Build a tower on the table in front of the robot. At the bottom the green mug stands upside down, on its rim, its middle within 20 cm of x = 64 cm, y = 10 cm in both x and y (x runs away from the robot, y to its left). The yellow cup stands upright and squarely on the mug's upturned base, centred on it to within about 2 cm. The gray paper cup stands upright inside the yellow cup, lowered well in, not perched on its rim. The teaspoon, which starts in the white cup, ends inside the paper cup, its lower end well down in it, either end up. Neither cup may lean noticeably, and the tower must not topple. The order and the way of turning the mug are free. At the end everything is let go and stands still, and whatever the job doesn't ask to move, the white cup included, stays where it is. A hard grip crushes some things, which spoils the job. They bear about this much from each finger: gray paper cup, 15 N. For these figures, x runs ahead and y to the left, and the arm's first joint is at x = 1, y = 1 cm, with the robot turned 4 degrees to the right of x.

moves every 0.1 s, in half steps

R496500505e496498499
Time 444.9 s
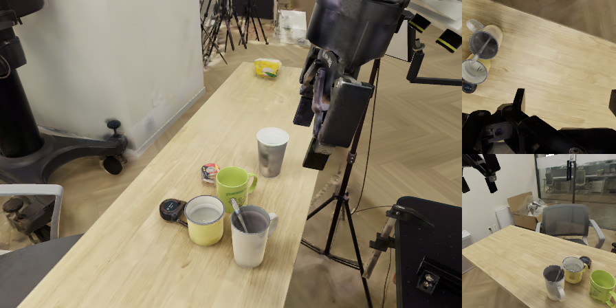C536 R519556329482598496495495400084e647479298

R491504518501496498500e481492498
R480508538504494498500e460482496
R466512568505488497500e433472494
R451518599508484496500e401462495
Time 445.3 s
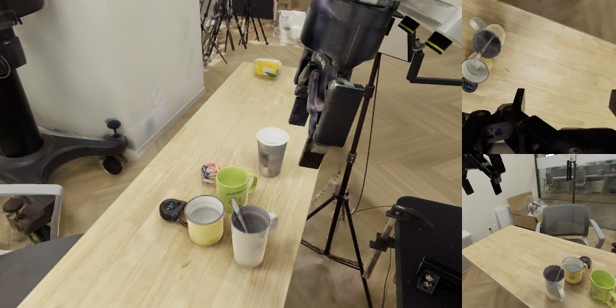C536 R518558333482598497498497400084e643478298

R439528626509480495500e371456504
R432540648509476492500e347456518
R431556665508472491500e329460537
R431570681505470491500e319468559
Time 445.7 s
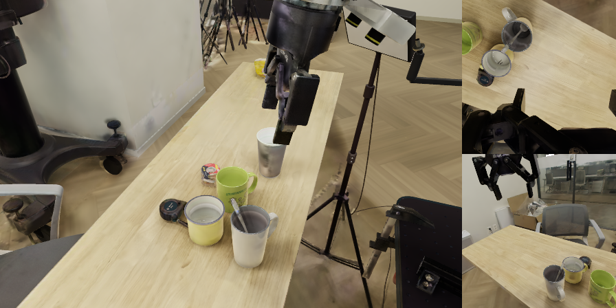C536 R512564354486599501510502400084e626473300

R438586694502468491500e317482583
R447602702499466494500e324498607
R462614706495466496500e337514628
R475626706496466499500e356530643
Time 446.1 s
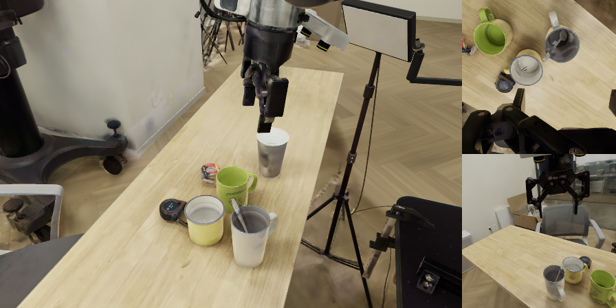C536 R509579382490599499526502403084e604471313

R490632703493466502500e377546652
R505634694493468505500e400558656
R516632680494472508500e427566657
R520624660494474511500e450570647
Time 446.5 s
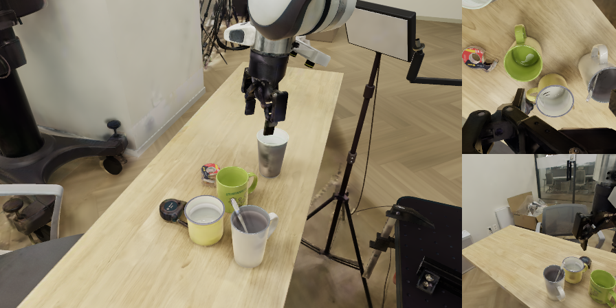C536 R514599409491600496540499408084e590478333

R520612637493478512500e470570633
R515594612494482513500e482564611
R508572589497486513500e491554588
R497544562498490512500e497540562
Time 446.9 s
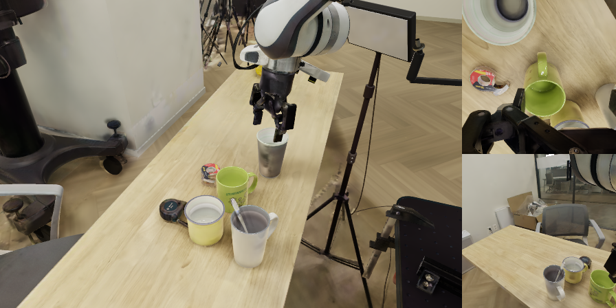C536 R521615425489599492547498412084e587486348

R487520536500494510500e500524536
R481500521501496508500
R478492511501498508500
R481488511499498507500
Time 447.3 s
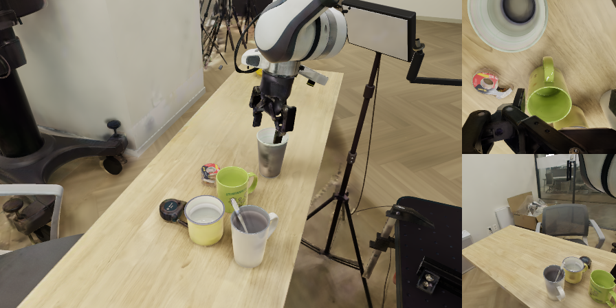C536 R521617427488599491549498413084e587488351

R485490509501498506500
R488492508
R491496508
R493498505
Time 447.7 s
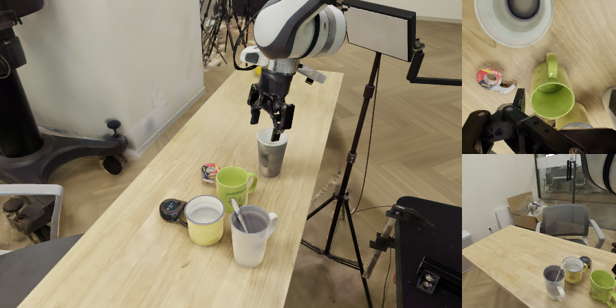C536 R519616428486599492550500413084e587488351

R497500503
hold
hold
hold
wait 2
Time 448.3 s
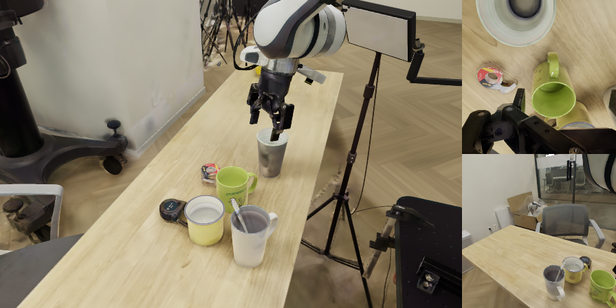C536 R519616428485599491550500413084e587489352

R498514499500500500471
R497526497500500500471
R493558497500500500473
R489588494500500500483
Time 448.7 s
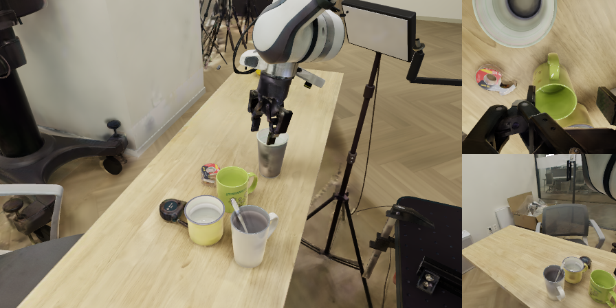C536 R519620428485598491550500413059e586490354

R483620492500500500492
R480644489
R478648490
R476646491
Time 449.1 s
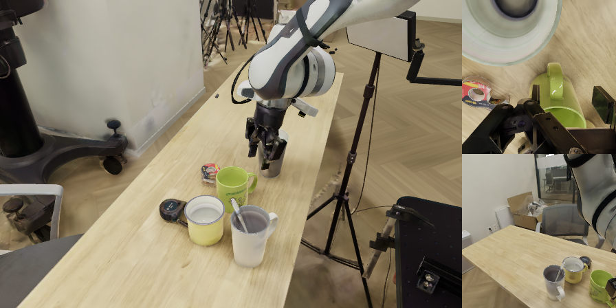C536 R516639426484598490549499413055e582499361

R477622497
R480600502
R485568506504496498500
R491542508505496497500
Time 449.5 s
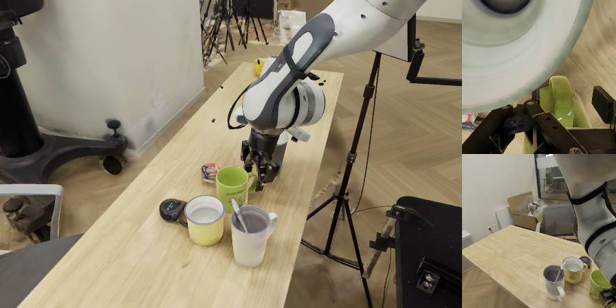C536 R514654424483598489549499413055e578508367

R497520510505496497500
R501508508505496497500
R504502508504496495481
R505500507504496495481
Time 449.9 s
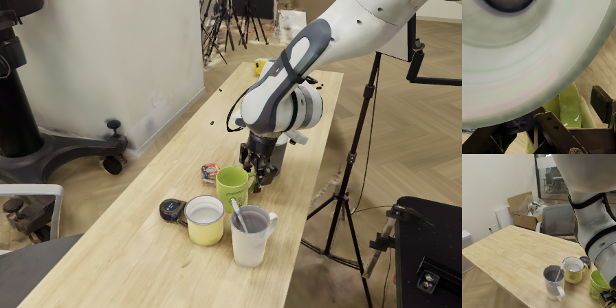C536 R513656425483598490549499413048e577510368

R506498505504496495483
R506498502504496495493
R506498502504498495464
R509498502504498495464
